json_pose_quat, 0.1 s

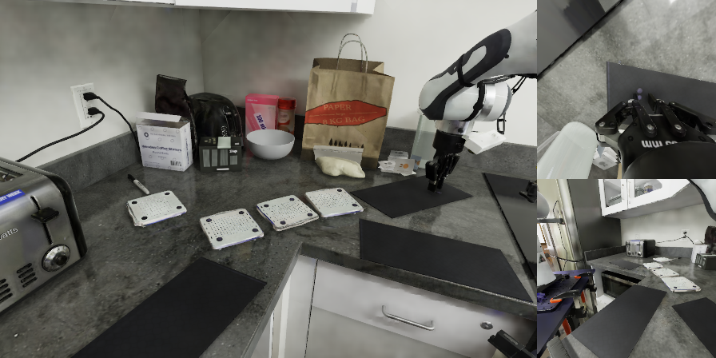R 646 -376 22, -1 -1 -100, -28 96 -1, 28. Camera 42 357 447, 84 -30 -46, -33 -95 3
{"arm": {"position": [0.646, -0.376, 0.022], "rotation": [0.003, 0.140, -0.990, 0.004], "gripper": 0.028}}

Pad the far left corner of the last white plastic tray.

{"arm": {"position": [0.652, -0.378, 0.021], "rotation": [-0.003, 0.141, -0.990, -0.001]}}
